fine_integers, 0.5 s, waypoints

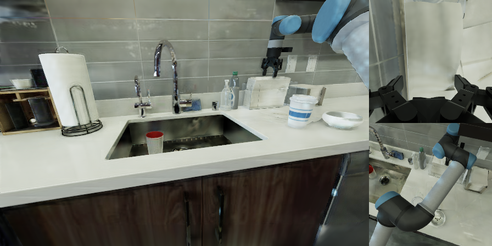R 742 -388 195, 10 -4 -99, -94 31 -11, 85. Camera 135 530 239, 84 -43 -33, -47 -88 -4
74246,-38814,19491,-18057,24907,-1423,8488

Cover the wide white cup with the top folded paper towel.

72769,-38271,18908,-18030,24920,-1388,8498
